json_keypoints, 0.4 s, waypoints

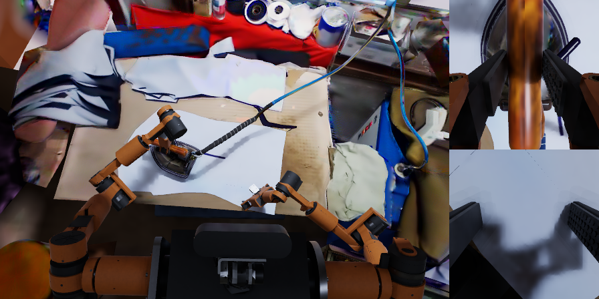R 340 -79 5, 24 21 -95, 64 -77 -1, 73. L 504 260 137, 6 11 -99, 93 -37 1, 31. Camera -29 24 1380, 39 1 -92, 2 -100 0
{"right": {"points": [311.3, -104.0, 118.6, 310.8, -43.0, 5.4, 369.9, -114.2, 4.6]}, "left": {"points": [496.9, 246.1, 256.4, 527.2, 250.2, 137.7, 480.2, 269.2, 137.2]}}

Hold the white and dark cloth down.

{"right": {"points": [311.1, -104.1, 118.8, 310.6, -43.2, 5.5, 369.7, -114.3, 4.7]}, "left": {"points": [453.5, 187.4, 256.9, 467.9, 199.6, 138.0, 449.1, 206.2, 138.0]}}
